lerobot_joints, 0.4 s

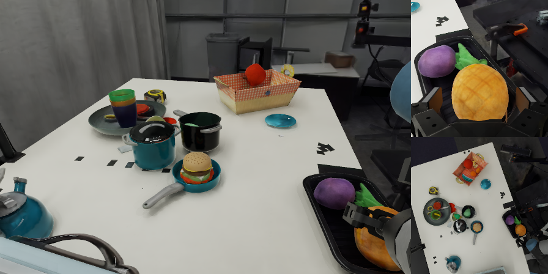R joints -160 -75 128 -104 -131 145, 298 79 98, -21 -78 -59, -95 31 -6, 85. Camera 507 404 403, 19 -85 -49, -98 -21 -1
{"j1.pos": -159.8, "j2.pos": -75.1, "j3.pos": 128.1, "j4.pos": -104.3, "j5.pos": -131.2, "j6.pos": 145.2, "grip.pos": 100}

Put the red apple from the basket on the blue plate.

{"j1.pos": -158.6, "j2.pos": -75.8, "j3.pos": 126.0, "j4.pos": -101.0, "j5.pos": -130.5, "j6.pos": 146.3, "grip.pos": 100}
